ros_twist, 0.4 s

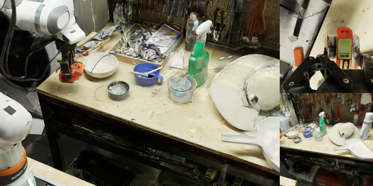R 425 62 84, -2 -1 -100, 92 40 -2, 56. Camera -487 -676 939, 69 34 -64, 44 -90 0

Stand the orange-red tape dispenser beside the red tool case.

twist: {linear: {x: 0.002, y: 0.088, z: -0.033}, angular: {x: -0.02, y: 0.00, z: 0.02}}
gripper: {position: 0.016}
